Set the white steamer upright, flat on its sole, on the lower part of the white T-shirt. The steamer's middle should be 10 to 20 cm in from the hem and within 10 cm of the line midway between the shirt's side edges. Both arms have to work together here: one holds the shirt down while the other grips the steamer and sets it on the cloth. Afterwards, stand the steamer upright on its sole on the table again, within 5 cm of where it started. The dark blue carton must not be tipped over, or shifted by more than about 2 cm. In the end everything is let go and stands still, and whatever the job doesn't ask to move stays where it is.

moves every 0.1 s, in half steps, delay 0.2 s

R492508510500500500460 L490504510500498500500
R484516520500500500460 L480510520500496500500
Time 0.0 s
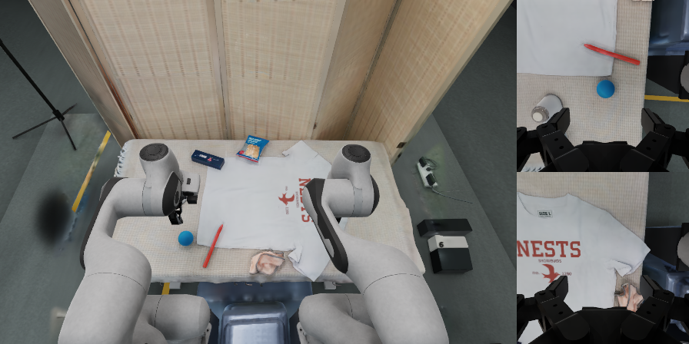C557 R562719357502600501500501400085e560636238 L436719358499600500500500400085e436635239

R472532538500500500460 L462520538500492500500
R467538548500500500460 L453524549500492500500
R457548563498500502460 L439528563500490500500
R449556571498500502460 L431532571500488500500
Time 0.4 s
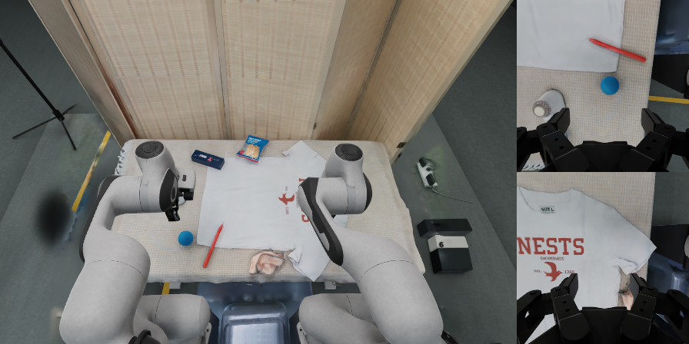C557 R558724362502600501500501400057e560633245 L430722363500600500504500400085e436633245

R445566581500500500460 L421538581498486500500
R443572581500502500467 L419542583498484500500
R447580575500502502477 L419548583500484500500
R453588571500500502487 L423554579500484500500
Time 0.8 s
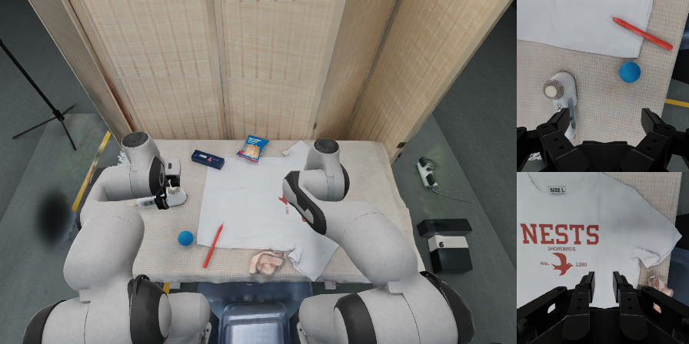C557 R547737377501600501500501400018e559628266 L415729377500600499515499401085e435628265

R463592556 L433558571500486500500
R469588546 L441558567500488500500
R478574534 L457552551500494500500
R486562526 L462548538
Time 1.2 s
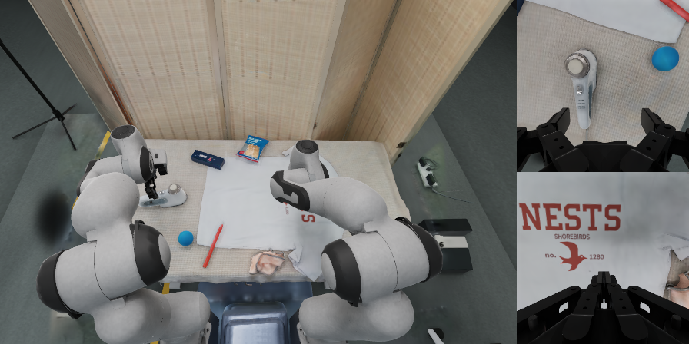C557 R537756389500600500500500400001e557629290 L399741393500600499526499403085e430629288

R492544516 L476534528
R492532512 L482526522
R496514508 L492512510
R498504504 L498504504
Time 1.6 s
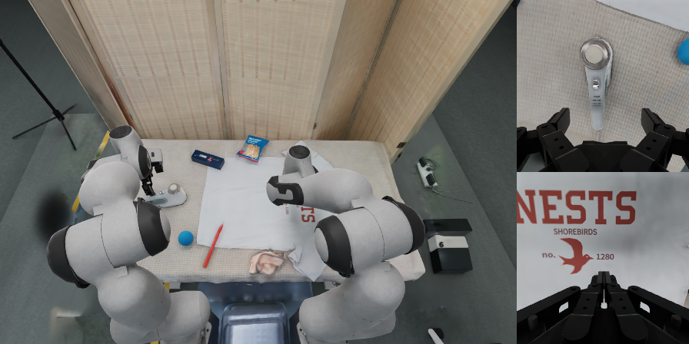C557 R535768394500600500500500400001e556633303 L392750400499600499528499404085e428632300

hold
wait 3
R500512500 L500516504
R500524500 L500532510
R498544502 L500562514
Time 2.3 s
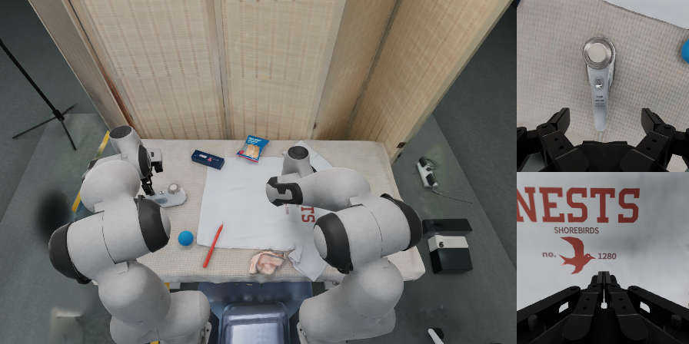C557 R534769394500600501500501400001e555634305 L391751401500600499528499404085e427633303

R496556504 L500576516500498500500
R494564502 L498586514
R494568504 L498588512
R496558504 L498578508
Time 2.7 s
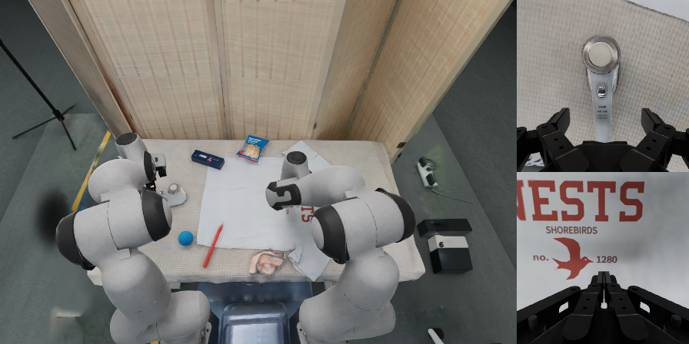C557 R534778394500600500500500400001e555637311 L392764403500600499528499404085e426637310

R498548506 L498562504
R498526504 L498536504
R498516504 L500524502
R500506502 L500512502
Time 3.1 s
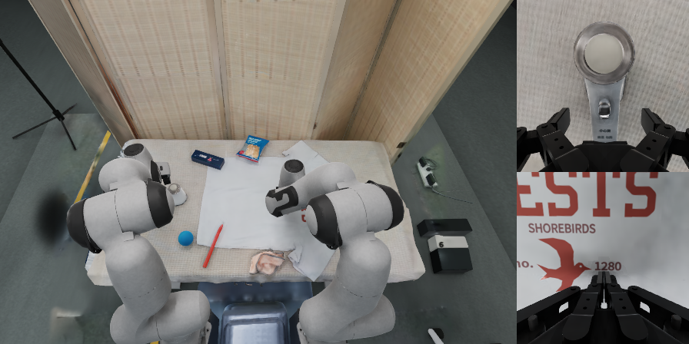C557 R533789394500600500500500400001e554642319 L391779404499600499529499404085e424642320

R500504502 L498504502
hold
hold
hold
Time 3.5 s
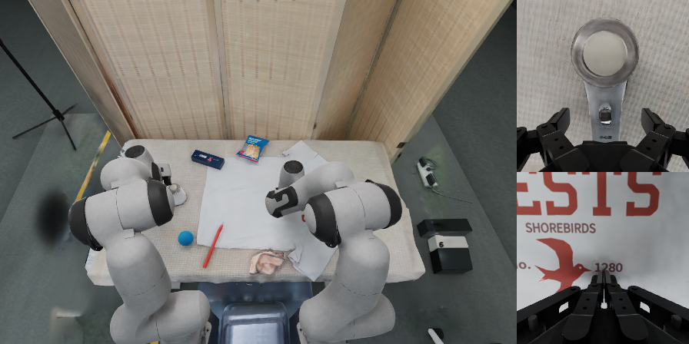C557 R533791394500600500500500400001e554643321 L391781404499600499529500404085e424643321

hold
hold
R500506502 L500502500500500498460
R500512500 L500502500500500498460
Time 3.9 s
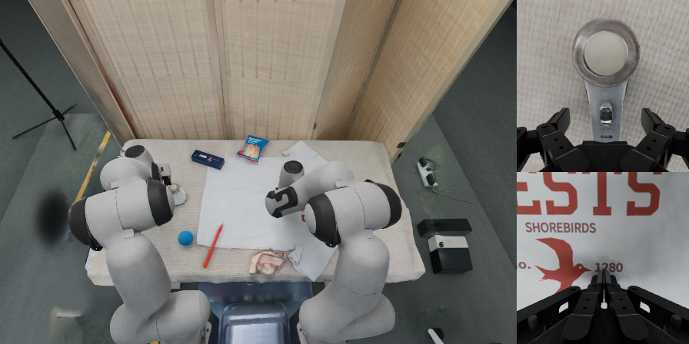C557 R533791394500600500500500400001e554643321 L391781404500600499529499404085e424644321

R500514500 L500502500500500500460
R500512500 L500500502500500500460
R500510502 L500500502500500500460
R500512502 L500502500500500500460
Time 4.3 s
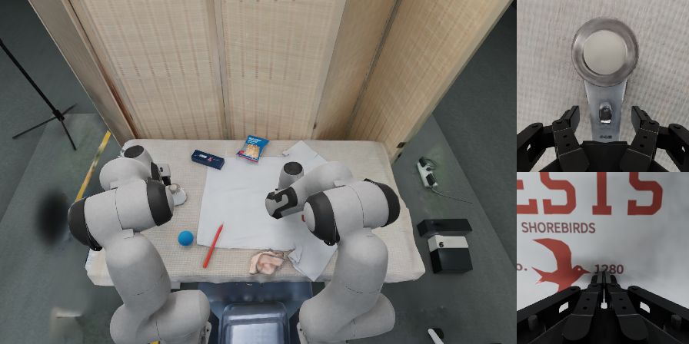C557 R533793394500600500500500400001e553644322 L391781404500600499528499404058e423644321

R500512502 L500502498500500500460
R500512502 L500500500500500500466
R500510502 L500488500500500500466
R500510502 L500476500500500500466
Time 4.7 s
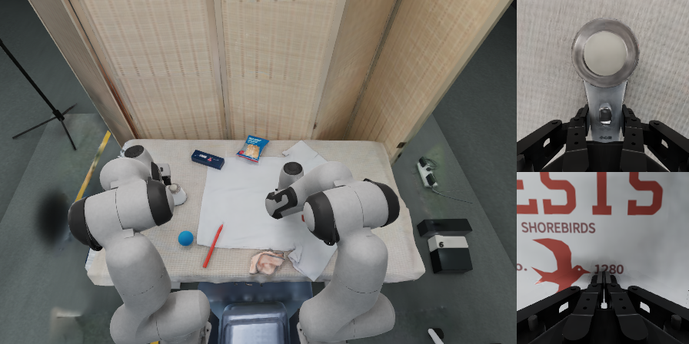C557 R533793394500600500500500400001e553644322 L392781404500600499528499404034e424643321

R500510502 L510456500500502500490
R500510502 L520440500
R500510502 L552444499500504500490
R500510502 L576456499500506502490
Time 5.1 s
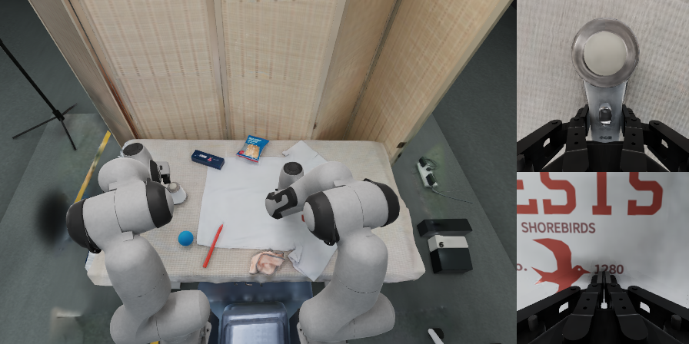C557 R533793394500600500500500400001e553644322 L392777405500600499528499404034e425642319

R500510502 L606476499500506500490
R500510502 L622484500502506500490
R500510502 L628490500502506500490
R500510502 L622492500502506500490
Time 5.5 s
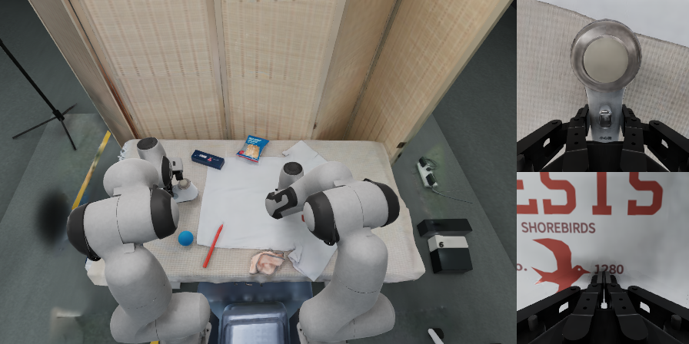C557 R533793394500600500500500400001e553644322 L410770404500600499523499403034e430638313

R500510502 L620492501500506500490
R500510502 L620492503500506500490
R500510502 L622492502502506500490
R500510502 L622492502502506500490
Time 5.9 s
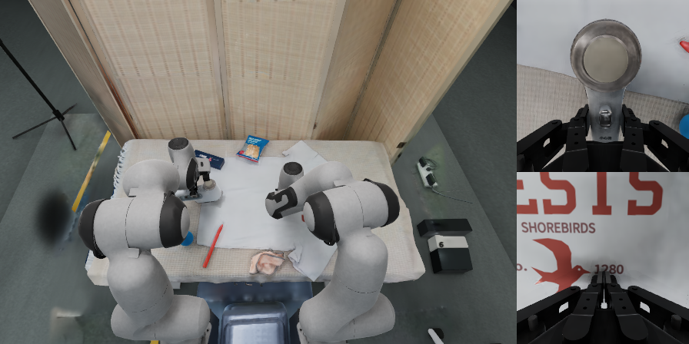C557 R533793394500600500500500400001e553644322 L436770404500600499518499402034e436637311

R500510502 L612500505500506500490
R500510502 L604510505500506500490
R500510502 L578526505
R500510502 L558538505
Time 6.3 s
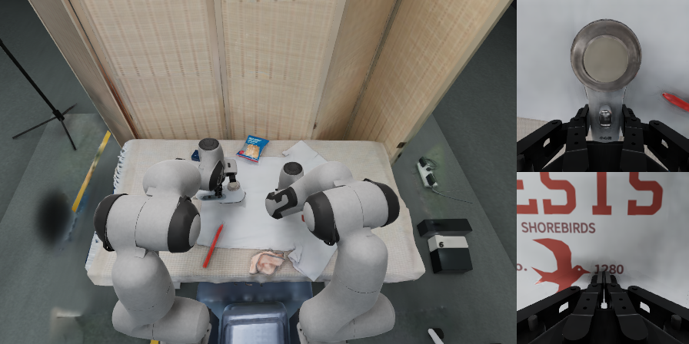C557 R533793394500600500500500400001e553644322 L462771404500600499513499401034e442638312

R500510502 L528540506
R500510502 L512538506
R500510502 L502518506
R500510502 L502508506
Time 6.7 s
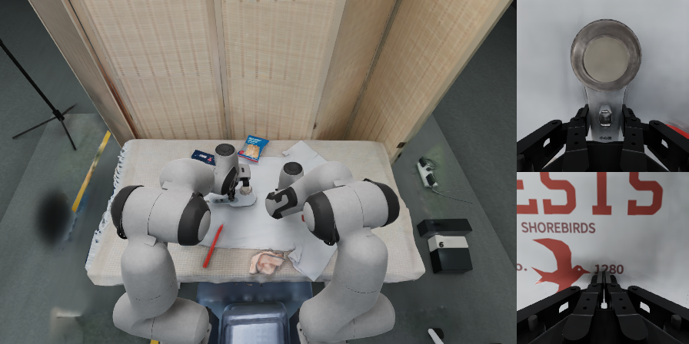C557 R533793394500600500500500400001e553644322 L472780404500600499513499401034e446642318

R500510502 L498504502
R500510502
R500510502
R500510502
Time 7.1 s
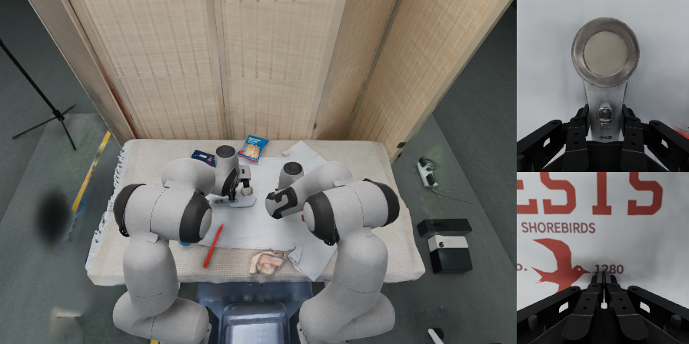C557 R533793394500600500500500400001e553644322 L473781405500600499513499401034e446643320

R500510502
R500510502
R500510502
R500510502
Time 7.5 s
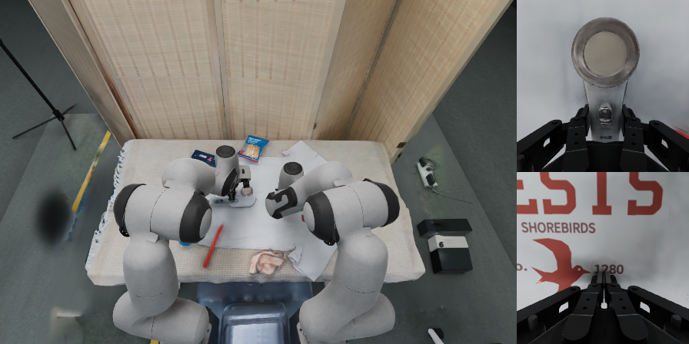C557 R533793394500600500500500400001e553644322 L472781405500600499513499401034e446643320

R500510502
R500510502
R500510502
R500510502
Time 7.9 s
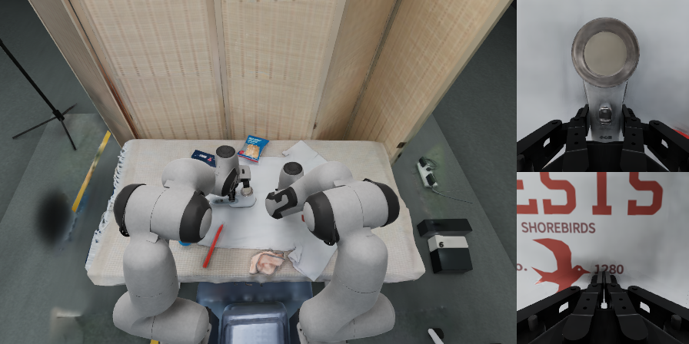C557 R533793394500600500500500400001e553644322 L472781405500600499513499401034e446643320

R500510502
R500510502 L500502502500498500521
R500510502 L500502502500498500521
R500510502 L500502502500500500521
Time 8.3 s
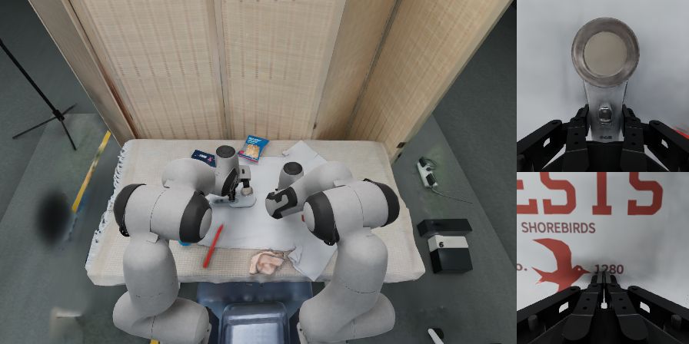C557 R533793394500600500500500400001e553644322 L472781405500600499513499401034e447643320

R500510502 L500500500500502500515
R500510502 L502494498500500500506
R500510502 L502496498
R500510502
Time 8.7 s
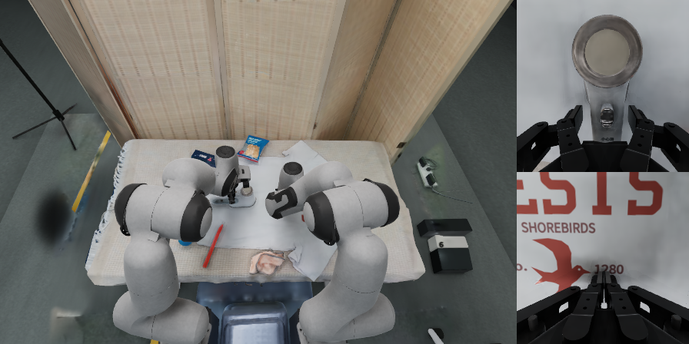C557 R533793394500600500500500400001e553644322 L472782405500600500513500401055e447643321

R500510502
R500510502
R500510502
R500510502
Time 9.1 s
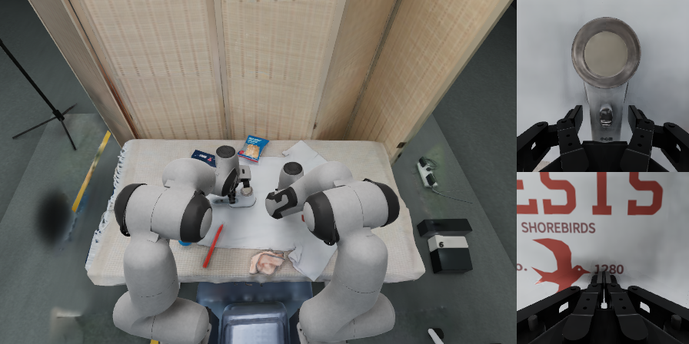C557 R533793394500600500500500400001e553644322 L472782405500600499513499401055e447643320

R500510502
R500510502
R500510502
R500510502
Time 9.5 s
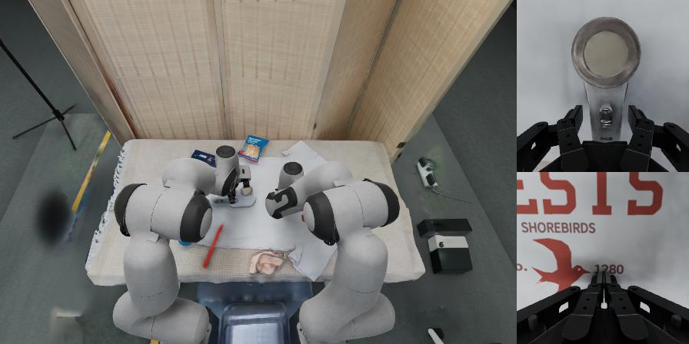C557 R533793394500600500500500400001e553644322 L472782405500600499513499401055e447643320

R500510502
R500510502
R500510502 L500500500500500500460
R500510502 L500500500500500500460
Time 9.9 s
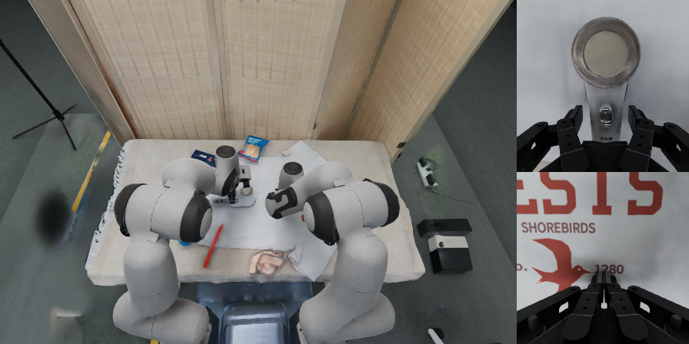C557 R533793394500600501500501400001e553644322 L472782405500600499513499401055e447643320

R500510502 L500500500500500500460
R500510502 L500500500500500500460
R500510502 L500500500500500500466
R500510502 L500500500500500500466
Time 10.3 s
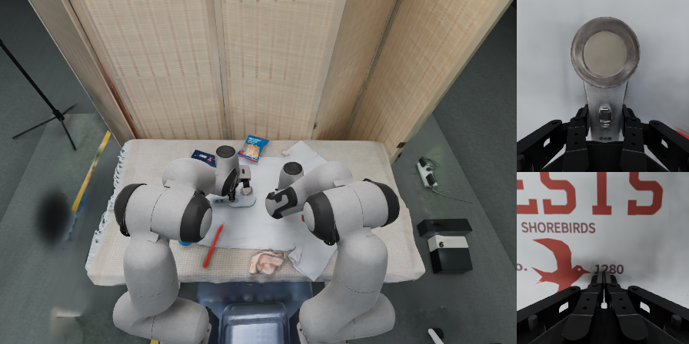C557 R533793394500600501500501400001e553644322 L472782405500600499513499401034e447643320

R500510502 L500488500500500500466
R500510502 L500476500
R500510502 L490456500500498500490
R500510502 L480444502
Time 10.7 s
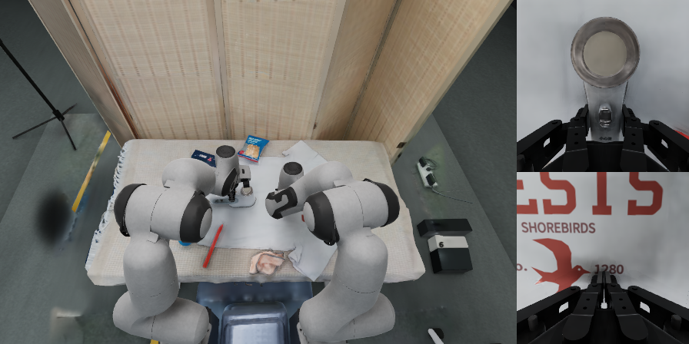C557 R533793394500600501500501400001e553644322 L472780405500600499513499401034e446642319

R500496502 L448450501500496500490
R500482502 L426462501500494500490
R502454498 L396480499500494500490
R504430492 L386488501502494500490
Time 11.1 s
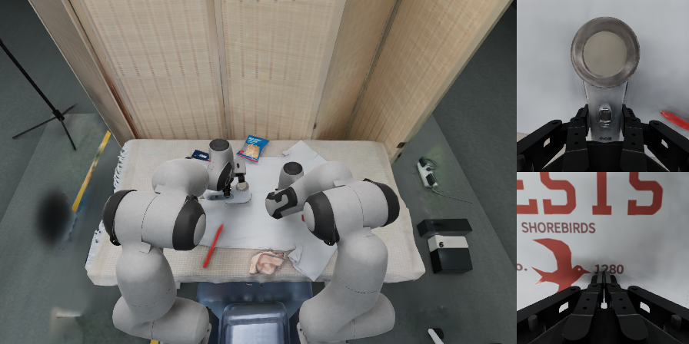C557 R533792395500600501500501400001e554643321 L465771405500600499516499401034e443638314

R510414478 L380494499502494500490
R514414470 L382496501502494500490
R520416460 L384496501500494498490
R521418456 L382494503502496498490
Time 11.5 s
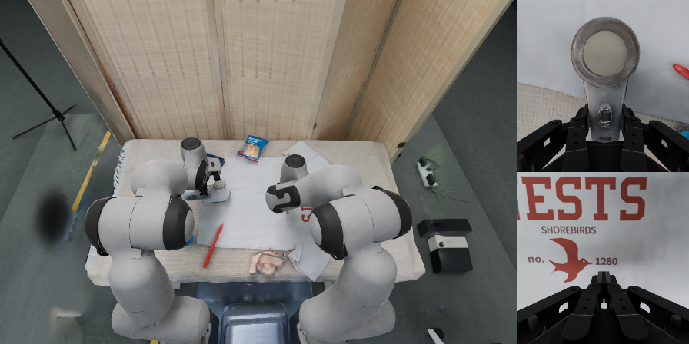C557 R534776392501600501500501400001e555636308 L437770404499600499522499402034e436636311

R519436456 L382496503500496500490
R518452462 L382498505500494500490
R512474474 L392506507500494500490
R508482484 L398512507
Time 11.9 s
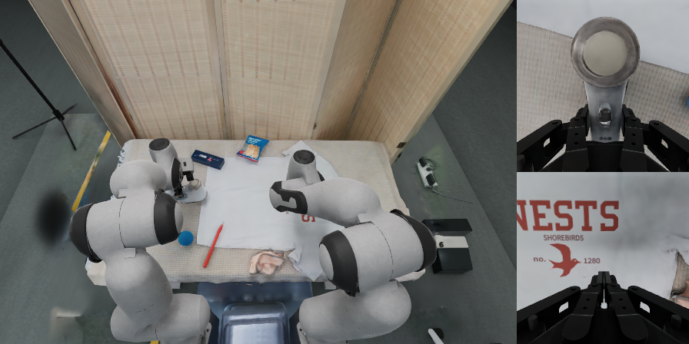C557 R538762385501600501500501400001e556630293 L414770404500600499526499403034e431637311

R504492492 L424528505
R502498496 L444540507
L472546508
L488540508
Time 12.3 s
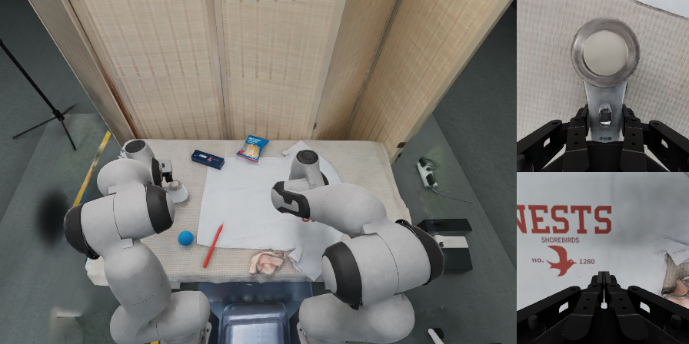C557 R539759383501600501500501400001e557629287 L394774403500600499528499404034e426640316

L500522508
L500510506
L498502504
L498502504
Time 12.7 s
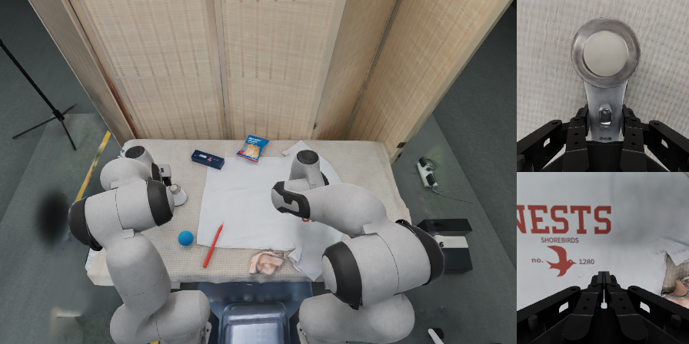C557 R540759383500600501500501400001e557629287 L392782404500600499528499404034e424644321

L498502504
L498502504
L498502504
L498502504
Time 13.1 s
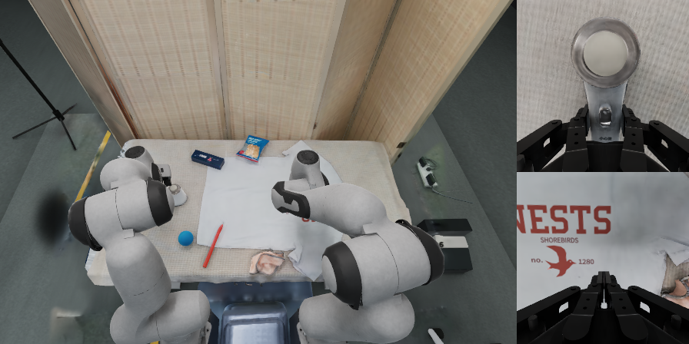C557 R540759382500600501500501400001e557629287 L392782404500600499528499404034e424644321

hold
R500500500498500500540 L500502500500498500540
R500500500498500500540 L500502500500498500540
R500500502500500500540 L500502500500498500540
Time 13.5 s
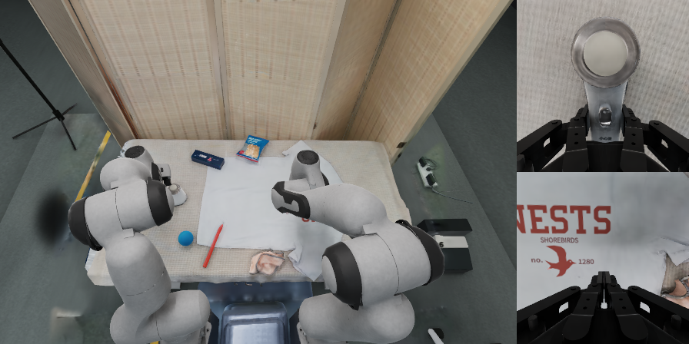C557 R540759382500600500500500400003e557629287 L391782404500600499528499404034e423644321

R498500502500500500540 L502498498500500500540
R500502500500500500540 L502480498500500500534
R500502500500500500540 L502464498500500500525
R500500500500500500540 L500442496498500500515
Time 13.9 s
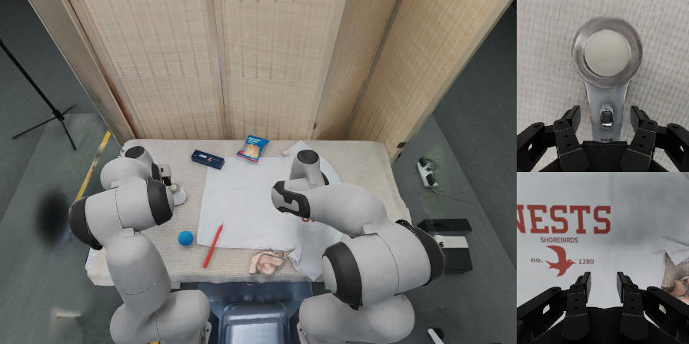C557 R540759382500600500500500400037e557629287 L391782405500600500528500404065e424644321

R500500500500500500534 L500432494498500500506
R500500500500500500525 L500420496
R500500500500500500516 L502414496
R500500500500500500507 L500424496
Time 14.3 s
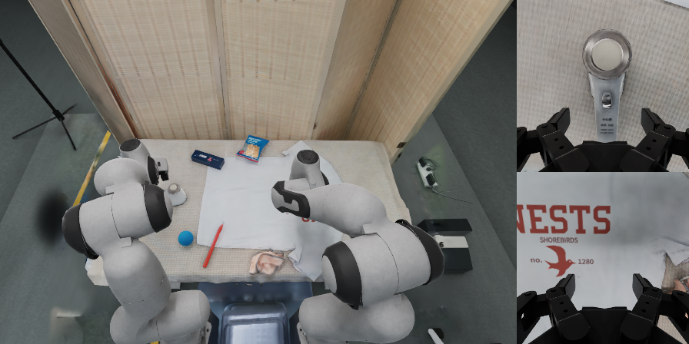C557 R540759382500600500500500400073e557629287 L391770405500600500528500404085e425639315

L500438496
L500460496
L500470496
L500486496
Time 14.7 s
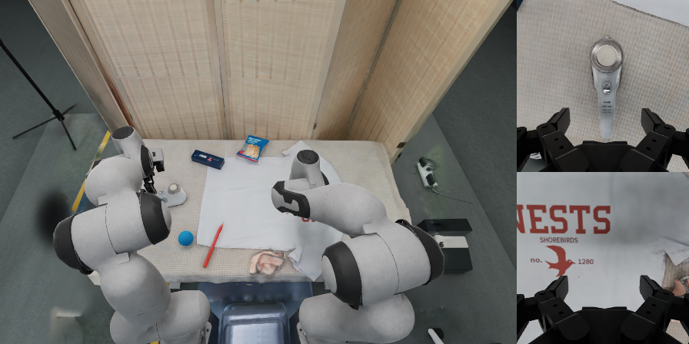C557 R540759382500600500500500400085e557629287 L391755405500600500528500404085e426635307

L500496496
hold
hold
hold
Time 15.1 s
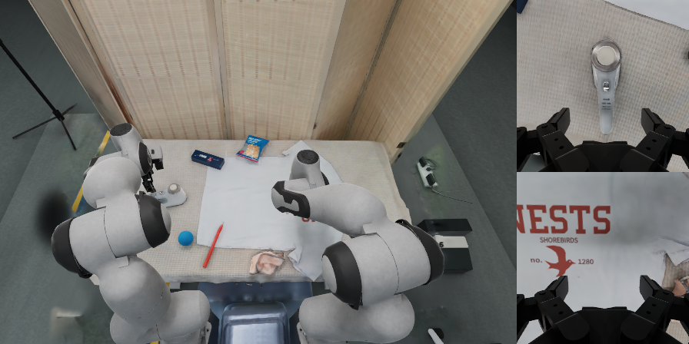C557 R540759382500600500500500400085e557629287 L391752405500600500528500404085e427634305

hold
hold
hold
hold
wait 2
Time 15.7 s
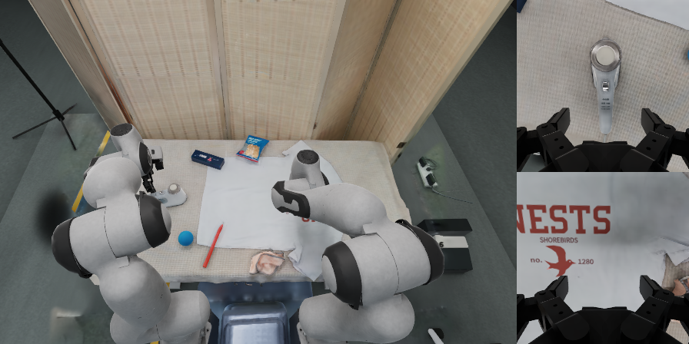C557 R540759382500600500500500400085e557629287 L391752404500600499528499404085e427634305

hold
hold
hold
hold
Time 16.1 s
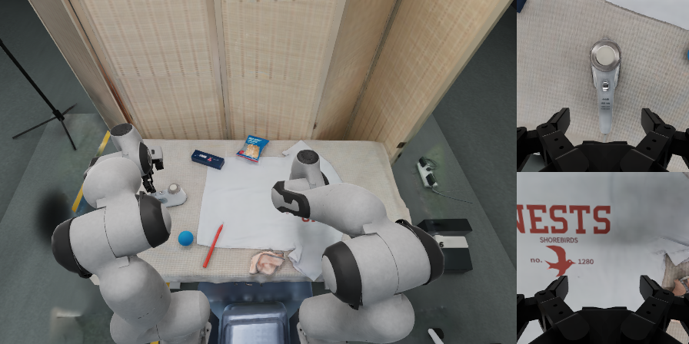C557 R540759382500600500500500400085e557629287 L391752404500600499528499404085e427634305

hold
hold
hold
hold
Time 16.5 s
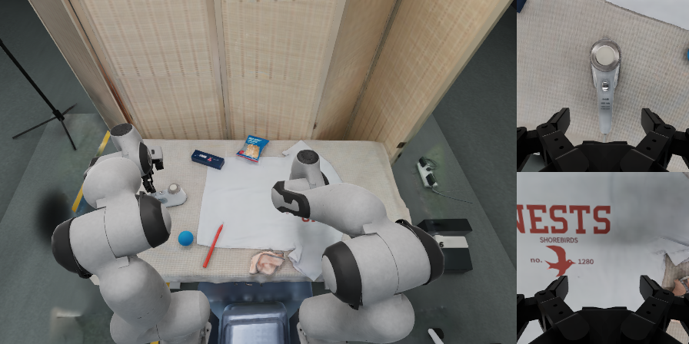C557 R540759382500600500500500400085e557629287 L391752404500600499528499404085e427634305

done
